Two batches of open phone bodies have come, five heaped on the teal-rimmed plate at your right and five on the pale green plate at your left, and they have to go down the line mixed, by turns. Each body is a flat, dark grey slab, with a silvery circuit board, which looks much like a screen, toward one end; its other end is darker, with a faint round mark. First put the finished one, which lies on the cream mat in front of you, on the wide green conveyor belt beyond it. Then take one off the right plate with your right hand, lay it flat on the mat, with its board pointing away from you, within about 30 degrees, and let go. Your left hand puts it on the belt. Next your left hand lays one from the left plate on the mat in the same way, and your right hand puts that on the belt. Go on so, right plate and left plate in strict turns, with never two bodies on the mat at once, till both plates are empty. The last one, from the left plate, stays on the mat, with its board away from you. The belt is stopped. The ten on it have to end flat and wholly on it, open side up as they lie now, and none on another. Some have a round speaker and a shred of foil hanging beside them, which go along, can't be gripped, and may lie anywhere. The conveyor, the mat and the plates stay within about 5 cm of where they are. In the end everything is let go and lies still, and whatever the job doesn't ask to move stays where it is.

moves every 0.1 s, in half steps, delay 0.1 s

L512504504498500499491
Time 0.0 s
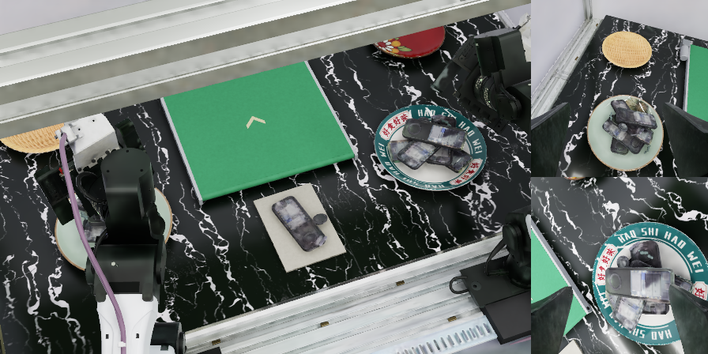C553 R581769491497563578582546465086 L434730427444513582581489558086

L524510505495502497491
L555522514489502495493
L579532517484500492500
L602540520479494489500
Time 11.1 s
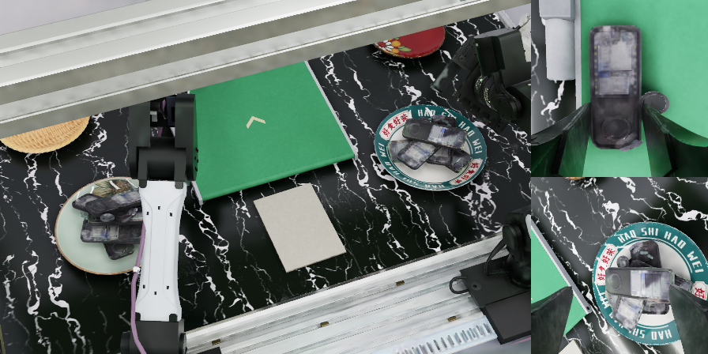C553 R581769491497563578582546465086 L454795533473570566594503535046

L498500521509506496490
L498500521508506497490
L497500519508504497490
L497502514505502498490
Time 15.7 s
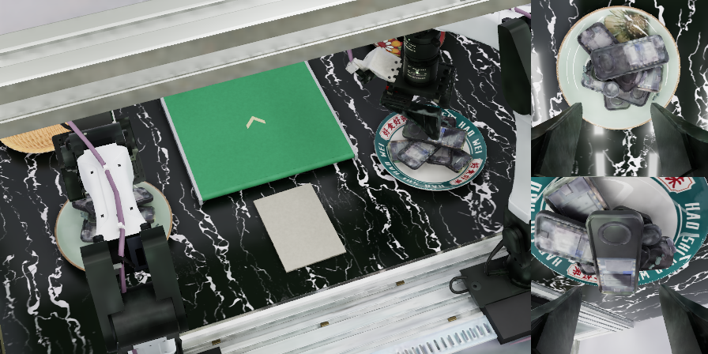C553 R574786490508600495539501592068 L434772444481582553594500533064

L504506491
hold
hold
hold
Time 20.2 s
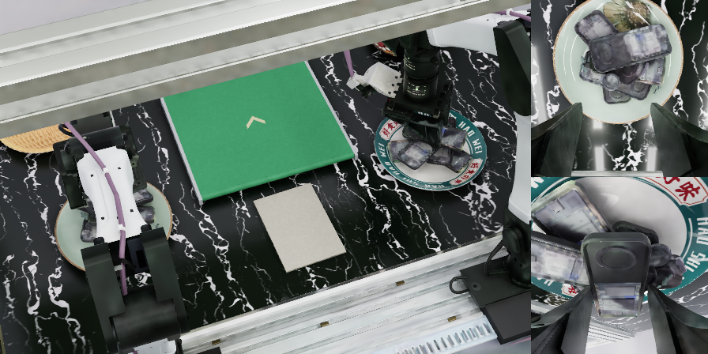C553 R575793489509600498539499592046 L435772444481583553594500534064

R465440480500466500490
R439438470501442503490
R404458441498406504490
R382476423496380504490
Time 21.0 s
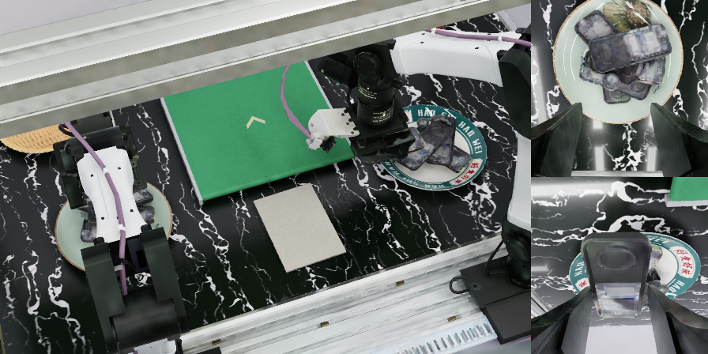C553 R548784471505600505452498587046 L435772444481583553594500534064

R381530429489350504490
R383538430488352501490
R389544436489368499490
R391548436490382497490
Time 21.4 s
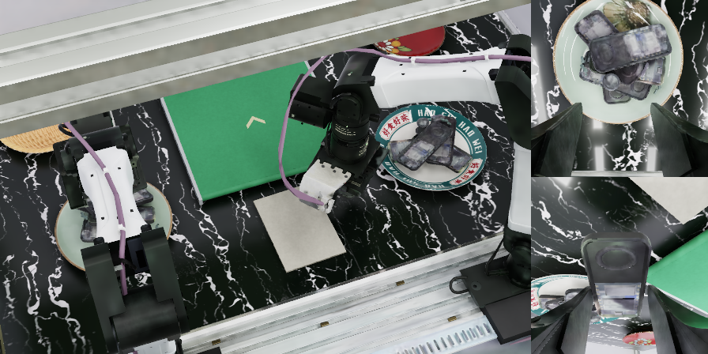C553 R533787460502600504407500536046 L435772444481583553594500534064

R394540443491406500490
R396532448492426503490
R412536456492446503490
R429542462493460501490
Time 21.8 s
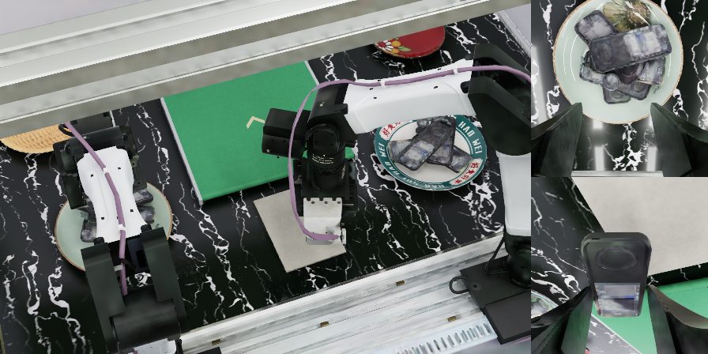C553 R519792452502600502400502494046 L435772444481583553594500534064

R452548471493474501490
R466552479494484499490
R474546485495490502490
R482546487496492500490
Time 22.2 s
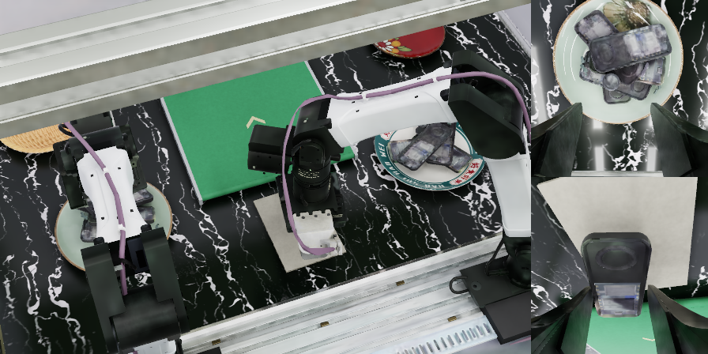C553 R514797451500600502401501488046 L435772444481583553594500534064

R489544486494494499490
R496546485493494496490
R499542484494494495490
R499536484494494495490
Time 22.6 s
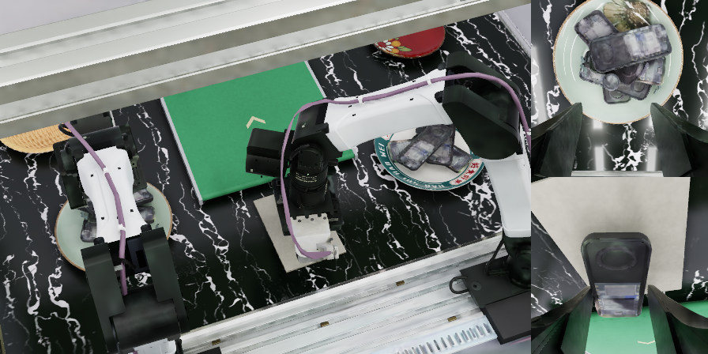C553 R514799451499600503401499487046 L435772444481583553594500534064

R499532484494494495490
R501530485494494495490
R502530483494494495490
R503528486495496493490
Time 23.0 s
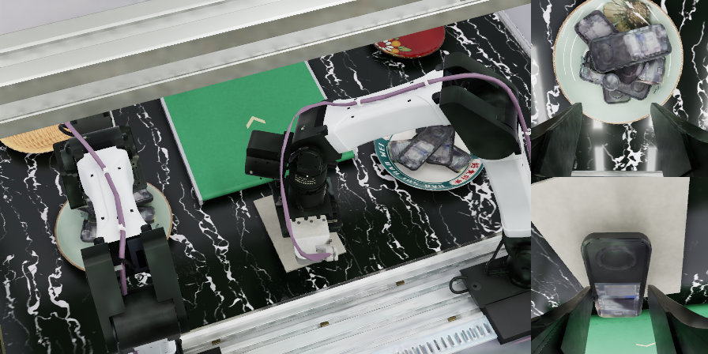C553 R513801451499600502401500486046 L435772444481583553594500534064

R501516489496498496490
R498504495
R498496499
R497494501
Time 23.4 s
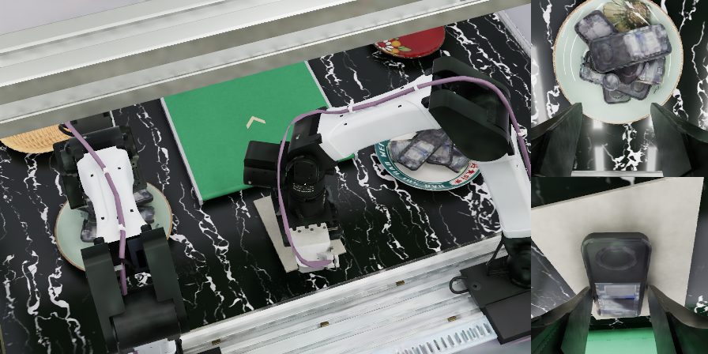C553 R514804449502600500401502485046 L435772444481583553594500534064

R497494501
R498494504
R498494504
R498494504
R496494503
R498494504
R498494504
R496494503499500502518 L500500500500500500514
R496492503499500502518 L500500500500502500514
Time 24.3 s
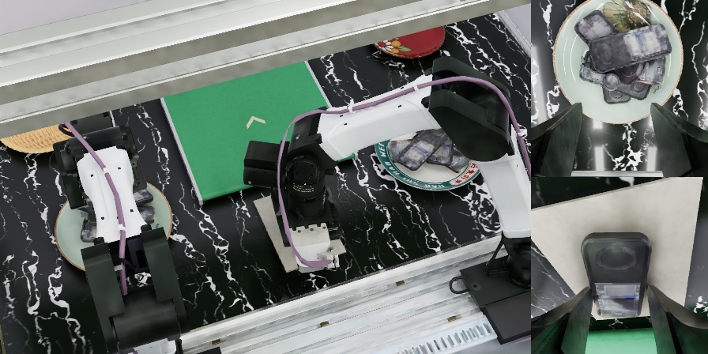C553 R514804449502600500401502485054 L435772444481583553594500534072

R497490501499500502518 L500500500500502500511
R497486501
R498472499
R500460500
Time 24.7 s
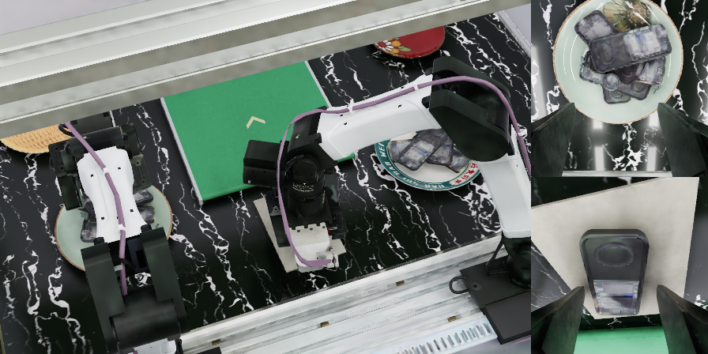C553 R514803449502600500401502485064 L435772444481583553594500534077

R506438501500506500500
R512422504497512501500
R532416512493538501500
R552418521487560498500
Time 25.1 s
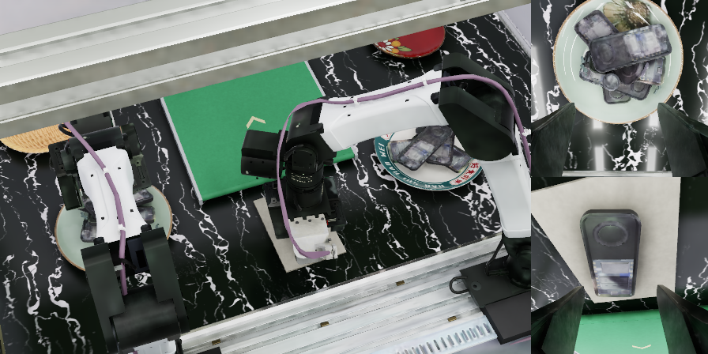C553 R513793449499600499400499490064 L435772444481583553594500534077

R580432536479596498500
R598442545473618500500
R606448544470636505500 L515502501
R610452539469642509500 L530504502
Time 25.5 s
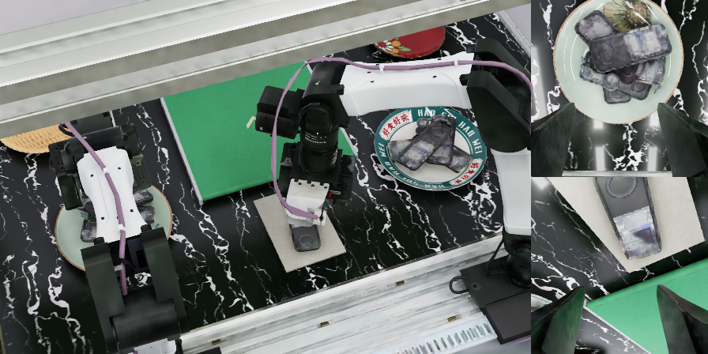C553 R523784458494599492406497534064 L435772444481583553594500533077

R610462530470644512500 L572510505501504498500
R606470529470644516500 L604512507501504498500
R599480530474646521500 L639514509504502500500
R589484536478646527500 L655512513507498499500
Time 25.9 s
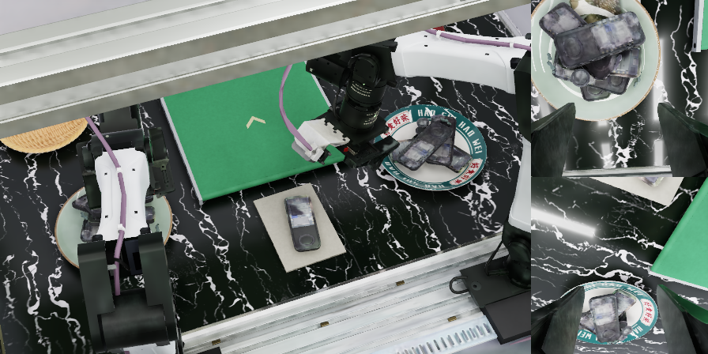C553 R543776466478597491457498590064 L454775445488584552598501521077

R580490542487646531500 L659520513509494500500
R572494547492644534500 L655528517509488500500
R571496551500644536500 L649542519507486499500
R570496557505644534500 L649544523509484500500
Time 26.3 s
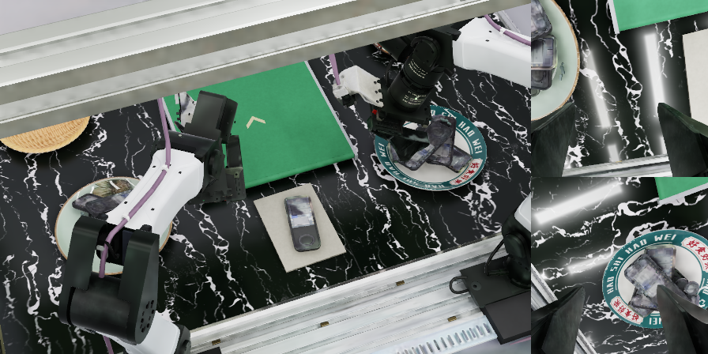C553 R556774471466594507517499599064 L478781444491585552599503513077

R572496565513644533500 L651536533513486497500
R575496573517644529500 L657526545519486494500
R569502572520632523500 L640520547520486492500
R562504569521618517500 L620520542520486492500
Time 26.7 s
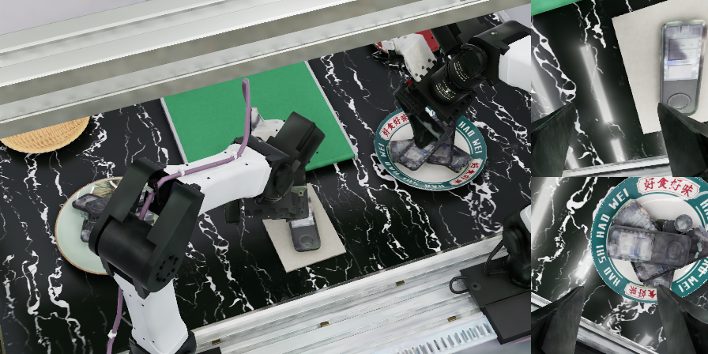C553 R569773477468588535574500568064 L502792445491585551599505510077

R543508557519588512500 L576512536517486493500
R532510547515566510500 L547504530516486495500
R520508537513542506500 L522492527513488496500
R513504531511528505500 L512482526513488496500
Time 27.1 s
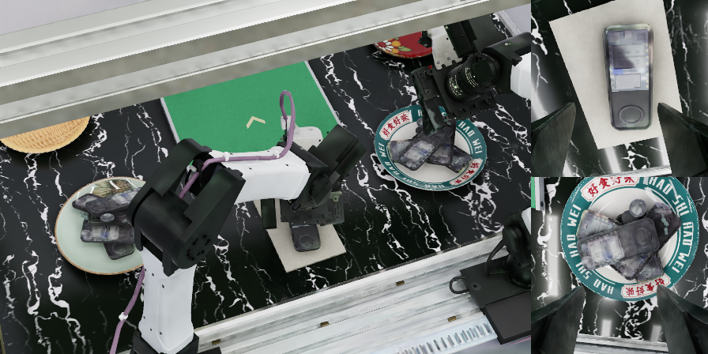C553 R574774482479585548592500540064 L511797447491584553599503512077

R507502526510518503500 L511480523513490497500
R506504523508514502500 L510480521511492496500
R505504521508512502500 L508480520510492498500
R505504521508512502500 L509480518510492498500
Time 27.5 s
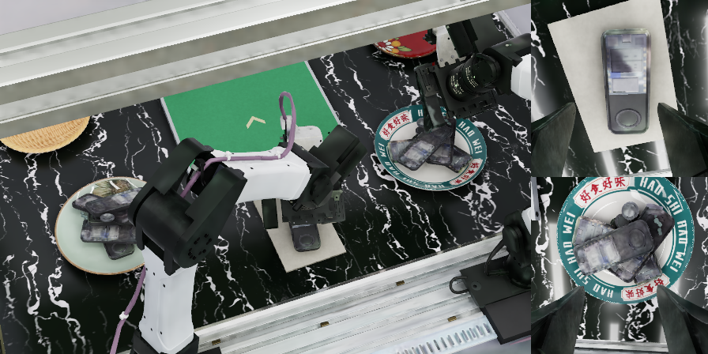C553 R574774483480585549593501537064 L512796448491584554599502513077

R504504518506510501500 L507482517509494500500
R504502513504508500500 L503492508504496500500
R503500508
R501502503 L495504497
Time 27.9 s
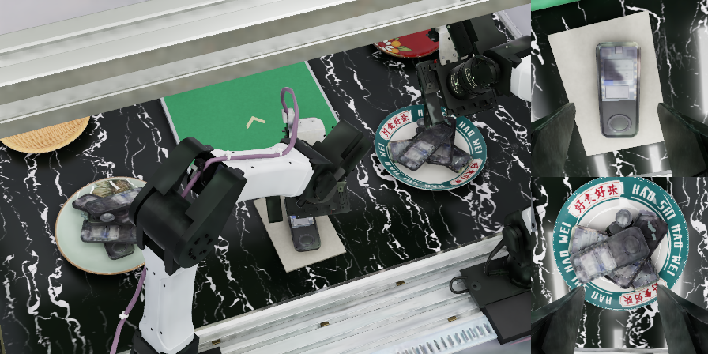C553 R575774485482583553595500532064 L513794450491581557599500516077

R501504498 L495504497
R499504497 L496504496
R499504497 L496502496
R499504497 L496504496
R499504497 L496502496
R499504497 L496502496
R499504497 L496502496
L497502496
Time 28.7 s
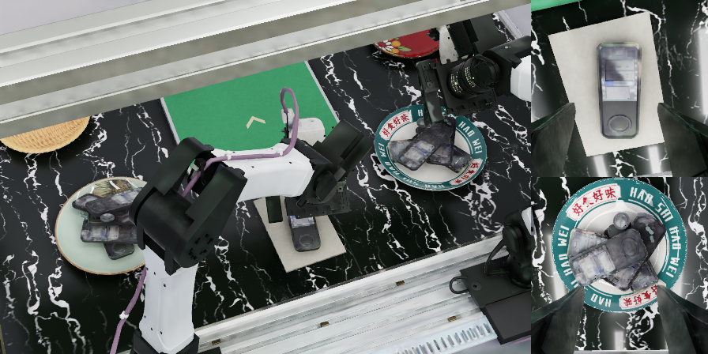C553 R575774485482583553595500532064 L513794450491581557599500516078

L497502496
L497502496
L496502498
hold
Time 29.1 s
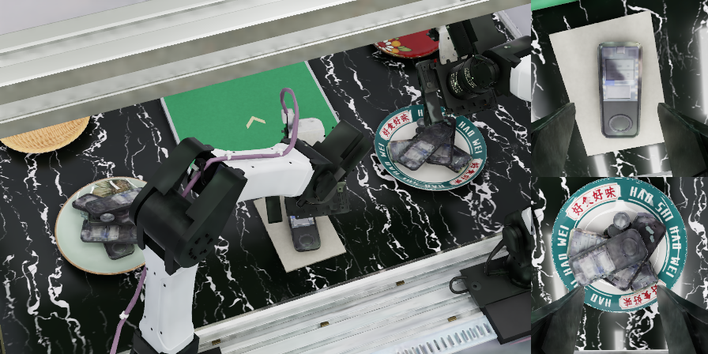C553 R575774485482583553595500532064 L513794450490582557599501516078

hold
L503510499
L507516499
L507528499
L508538502
L508540502
L509536504
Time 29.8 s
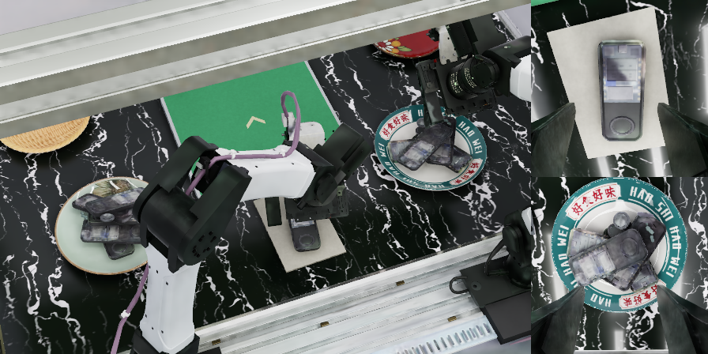C553 R575774485482583553595500532064 L512798449489582556599503516078

L511526505
L513520506
L511518505
L511518505
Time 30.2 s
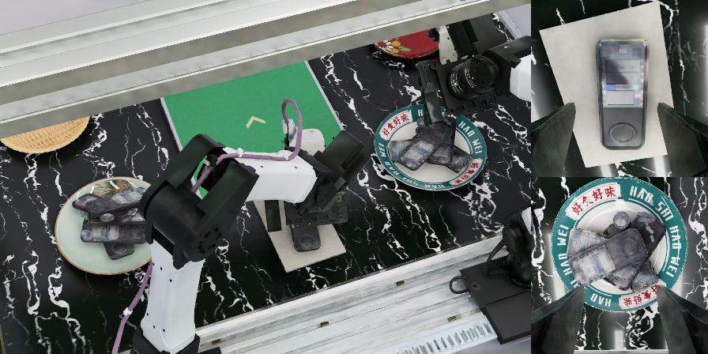C553 R575774485483583553595500532064 L512801450489582556599502516078

L509516504
L509512504
L508508502
L508508502
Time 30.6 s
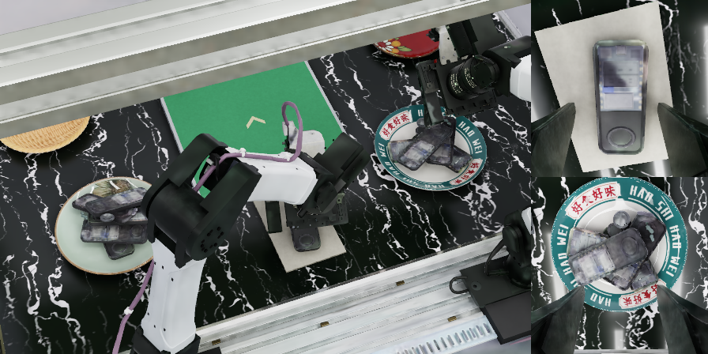C553 R575774485483583553595500532064 L513802450489582556599502516078

L506508501
L506506501
L506504501
L506502501
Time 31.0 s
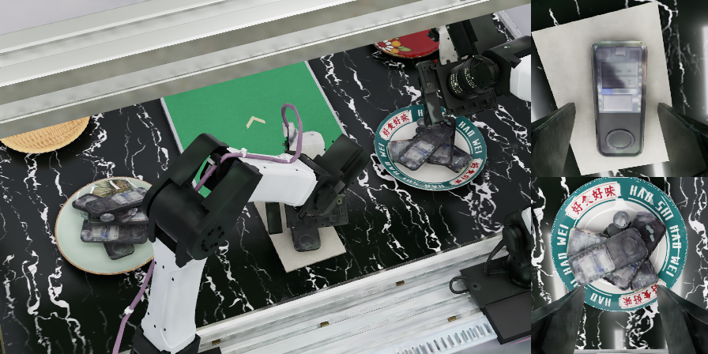C553 R575774485483583553595500532064 L513802450490582557599501516078

hold
hold
hold
hold
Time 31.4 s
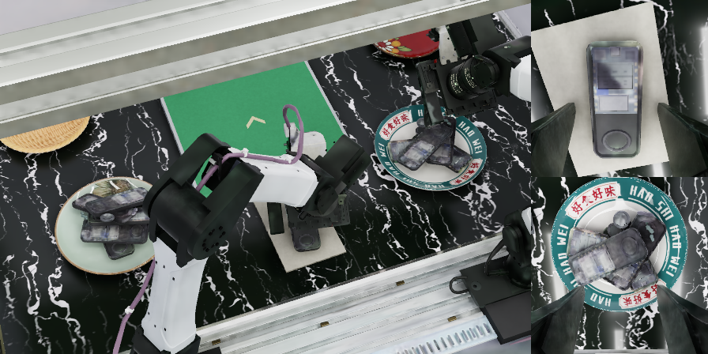C553 R575774485483583553595500532064 L514803450491582557599501515078

L498500499500498500460
L498500499500498500460
L498500499499500502460
L498500499499500502460
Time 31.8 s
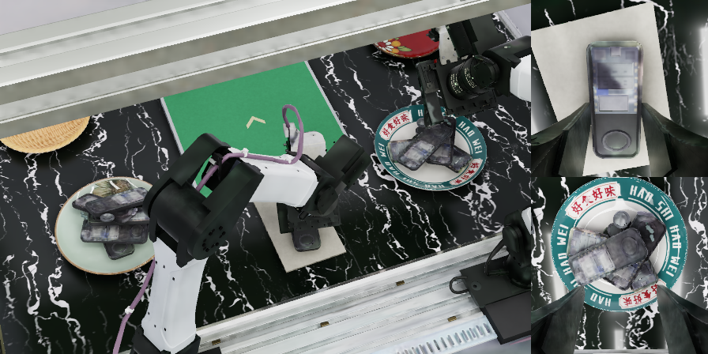C553 R575774485483583553595500532064 L514803450490582557599500516046

L498500499499500502460
L498500499499500502460
L498490499
L498480499
L496456503
L496432504
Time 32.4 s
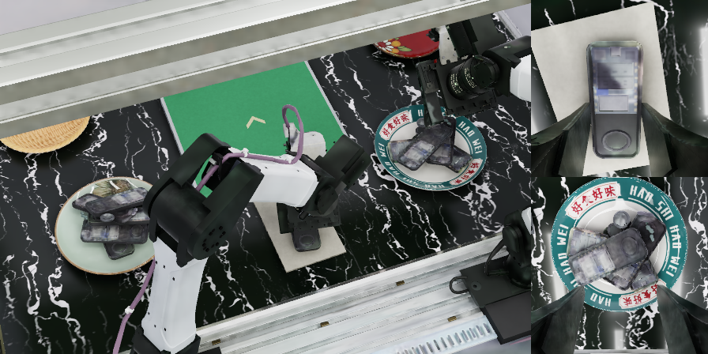C553 R575774485483583553595500532064 L513802450489582556599502516046

L486408529500498500490
L479390556504496497490
L461390597507494495490
L436400624506492496490
